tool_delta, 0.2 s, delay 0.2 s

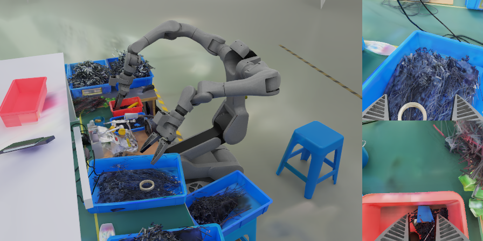R -410 1072 1720, -37 93 -9, -27 -2 96, 35. L -149 940 1091, -59 69 -41, -56 1 83, 88. Camera 1112, 0 56 83, 100 0 0

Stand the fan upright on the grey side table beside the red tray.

R509504446507503490501 L485524490485497515507
